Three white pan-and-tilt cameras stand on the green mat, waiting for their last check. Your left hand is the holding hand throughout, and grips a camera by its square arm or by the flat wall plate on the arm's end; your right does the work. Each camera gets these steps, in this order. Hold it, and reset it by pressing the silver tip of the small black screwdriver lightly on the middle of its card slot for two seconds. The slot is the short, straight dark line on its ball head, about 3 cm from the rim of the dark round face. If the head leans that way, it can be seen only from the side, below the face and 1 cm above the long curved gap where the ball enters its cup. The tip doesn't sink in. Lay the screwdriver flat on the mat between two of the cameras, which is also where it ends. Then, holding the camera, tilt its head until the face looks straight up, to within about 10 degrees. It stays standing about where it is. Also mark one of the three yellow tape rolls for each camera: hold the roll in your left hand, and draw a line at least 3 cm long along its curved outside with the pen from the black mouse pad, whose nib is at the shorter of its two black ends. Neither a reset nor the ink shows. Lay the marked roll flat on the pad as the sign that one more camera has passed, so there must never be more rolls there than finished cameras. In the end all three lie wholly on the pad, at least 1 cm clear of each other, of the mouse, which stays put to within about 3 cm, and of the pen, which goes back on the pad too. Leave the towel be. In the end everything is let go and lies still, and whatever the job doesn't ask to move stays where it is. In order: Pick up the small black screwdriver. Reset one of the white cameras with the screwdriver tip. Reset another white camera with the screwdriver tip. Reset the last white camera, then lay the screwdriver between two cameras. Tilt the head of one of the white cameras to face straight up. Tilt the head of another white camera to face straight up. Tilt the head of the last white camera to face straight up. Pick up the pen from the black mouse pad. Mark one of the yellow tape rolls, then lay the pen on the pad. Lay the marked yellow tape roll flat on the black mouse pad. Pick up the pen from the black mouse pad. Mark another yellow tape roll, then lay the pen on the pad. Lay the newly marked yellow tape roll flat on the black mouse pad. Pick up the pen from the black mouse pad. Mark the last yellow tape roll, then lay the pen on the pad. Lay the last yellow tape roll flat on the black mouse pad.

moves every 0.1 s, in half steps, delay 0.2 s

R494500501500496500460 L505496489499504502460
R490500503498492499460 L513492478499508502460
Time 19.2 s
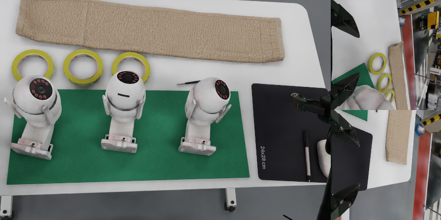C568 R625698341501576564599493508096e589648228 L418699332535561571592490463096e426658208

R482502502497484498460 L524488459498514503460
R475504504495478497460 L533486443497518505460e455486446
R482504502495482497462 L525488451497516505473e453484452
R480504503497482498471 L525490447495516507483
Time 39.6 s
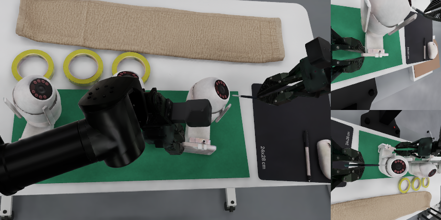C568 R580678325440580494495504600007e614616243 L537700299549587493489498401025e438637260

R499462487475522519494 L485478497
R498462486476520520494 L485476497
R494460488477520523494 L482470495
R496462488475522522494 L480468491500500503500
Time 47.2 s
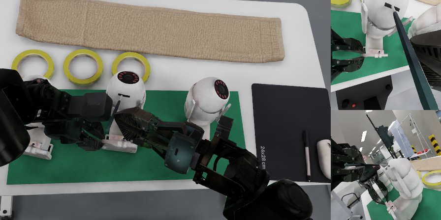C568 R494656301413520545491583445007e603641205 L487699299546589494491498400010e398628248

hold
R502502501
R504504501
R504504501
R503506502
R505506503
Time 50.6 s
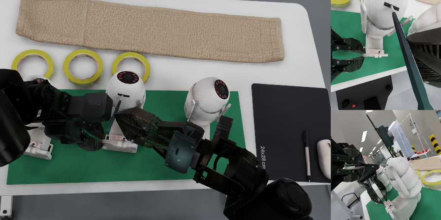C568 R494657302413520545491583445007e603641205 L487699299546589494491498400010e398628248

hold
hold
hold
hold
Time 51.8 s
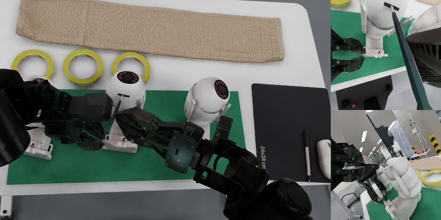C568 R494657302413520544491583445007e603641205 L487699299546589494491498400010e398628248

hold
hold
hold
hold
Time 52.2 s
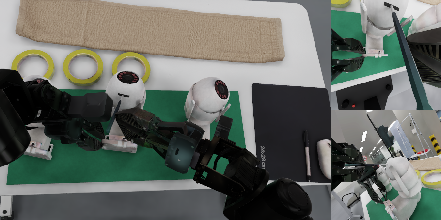C568 R494657302413520544491583445007e603641205 L487699299546589494491498400010e398628248

R502500501
R502498501
R501490496
R498484489
R496478485506496495494
R494474481511494491494
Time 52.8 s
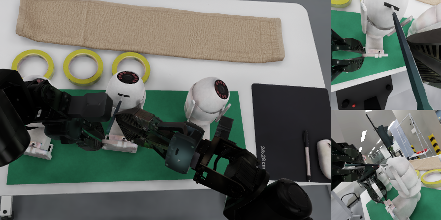C568 R494657301413521545491582444007e604640205 L487699299546589494491498400010e398628248

R495480489517492483494 L499494502501500498524
R494488491521490478494 L494488501501500498524
R494492498523488475494 L488482499500500500521
R492496497524486473494 L485480497499500502509
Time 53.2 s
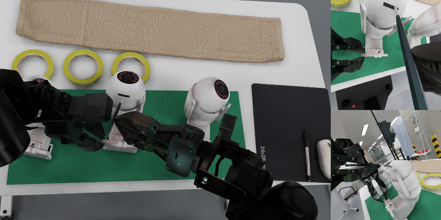C568 R494656299414527543504588453007e606638206 L487698299546588494490499400025e397627248

R491496499525486471494 L486478495
R491496496525486471494 L486478495
R490494497527486472494 L483476490
R490494497525486471494 L480476486499502502500
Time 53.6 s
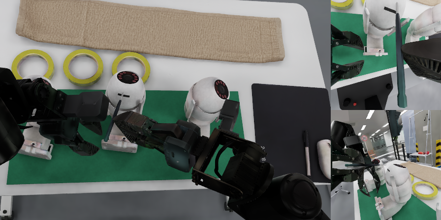C568 R494658299418539541527591468007e608637212 L485695298546589494490498400033e395625247

R491496496525486471494 L478474482
R491494496527486472494 L479474481
R491498496525486471494 L475476480499502502500
R490496497525486471494 L472480478
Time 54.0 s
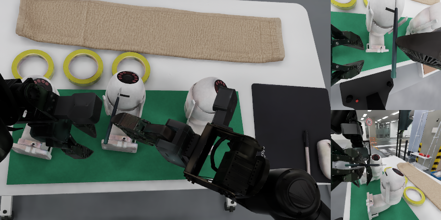C568 R493659300424549542549586487007e608636218 L482690294545589493489498401033e391623245

R490496497525486471494 L467484481499504502500
R488496496525486471494 L463488479
R488496496525486471494 L461490482
R488496496524484473494 L461492482500502500500
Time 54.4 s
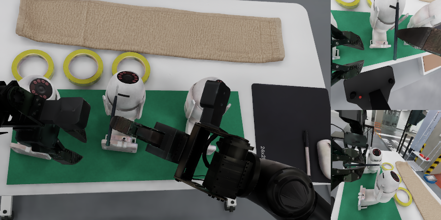C568 R493661300434560546570571507007e607636225 L475687290544589491487497401033e385619241

R488496496524484473494 L455496488
R488496499525486471494 L450502491497502500500
R487498498525486471494 L447504495
R486500500524484473494 L449504496
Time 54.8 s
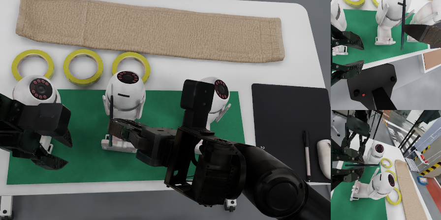C568 R493663301443565550581554522007e604637231 L468686287544589490485497401033e381615236

R483510503524484473494 L447504499498502499500
R481516506524484470494e465516532 L446506504
R479524505522484472494 L444508507500500500500
R477524508522484472494 L448506505
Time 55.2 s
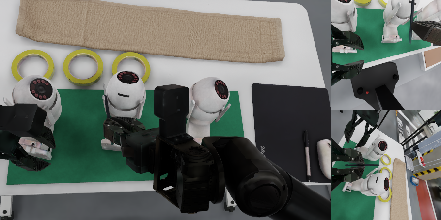C568 R491666302452568556587530538007e599638238 L458688287545589489483497402033e377611230

R480530508521484471494 L447506509500500497500
R479526509522482472494 L448506512e492496480
R483526510524482473494 L445508515500500497500e496500485
R483526510523480475494 L450508516
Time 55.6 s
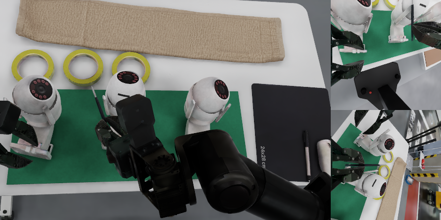C568 R488673305460567563587504550007e592640244 L448689289546588489482497402033e374608227

R481526509523478475494 L448508517498500499500
R483526510524480473494 L454506516498502496500
R484526508524480473494 L460504518
R483526507523480475494 L463504518500500497500
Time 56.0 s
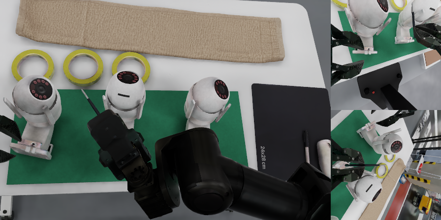C568 R486679308465563569578478559007e588640248 L440690292549587488480498402033e374608225

R487524508520480475494 L470502515
R487520505518482478494 L474502513
R489514505514488483494e485500511 L480500511501500498500
R490512500512490486494e485502507 L487498508
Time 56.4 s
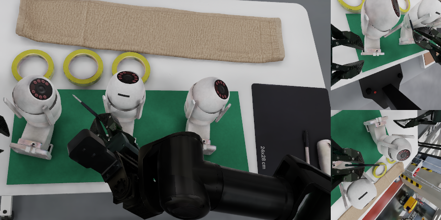C568 R485684310467558574565456563007e584639252 L434692295550586488480498402033e374609225

R490510500510490490494 L489498505
R492512501508490489494 L492498504
R493508503507492490494 L492498504
R492504501506494492494 L489498505500502497500
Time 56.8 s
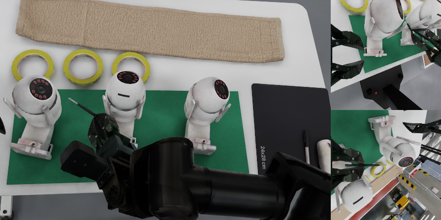C568 R484687311468555577557446563007e582639254 L432692296550586488479498402033e374609226

R494504501507494493494 L488498506
R496502499505496496494 L489500505
R497500498 L495498504
R497498498 L496496502
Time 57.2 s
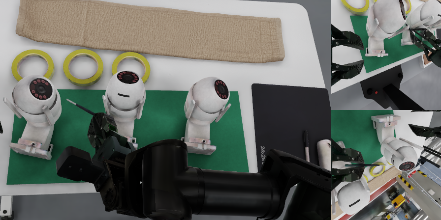C568 R483688312468554578552441562007e581639256 L430692296551585487479498402033e375610226

R497496498 L499496502
R497498498 L499496502
R497498498
R497496498
hold
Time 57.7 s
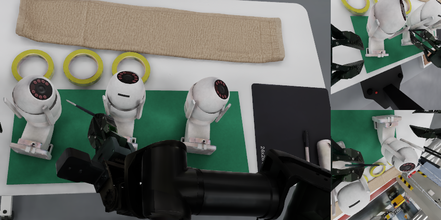C568 R483688312468554578552441562007e581639256 L430692297551585487478498402033e375610226

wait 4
L503506500
L507512497500498500500
L515524496
L519530491500496500500
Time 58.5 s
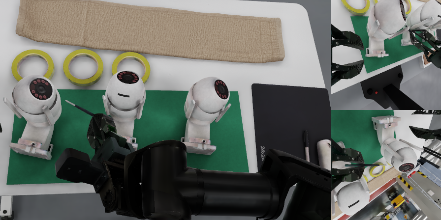C568 R483688312467554578552441562007e580639256 L430692297551585488479499402033e375610226

L516526492
L512522494
L511520495
L511520495
